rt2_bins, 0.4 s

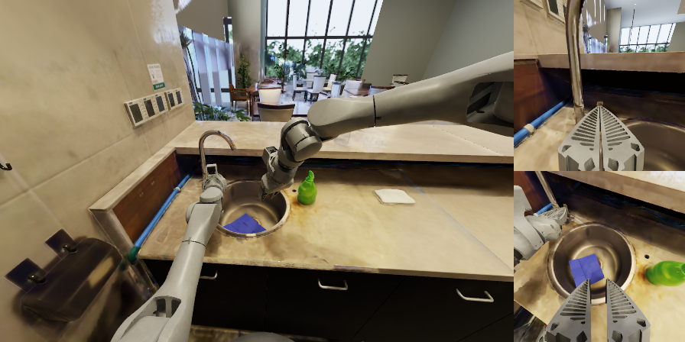R 576 -15 137, 41 19 -89, 41 -91 0, 35. L 787 232 97, 94 19 -29, 19 -98 0, 0. Base. Camera 50 23 591, 84 0 -54, 0 -100 0

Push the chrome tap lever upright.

0 128 128 128 128 128 128 178 130 128 127 127 128 128 255 128 128 128
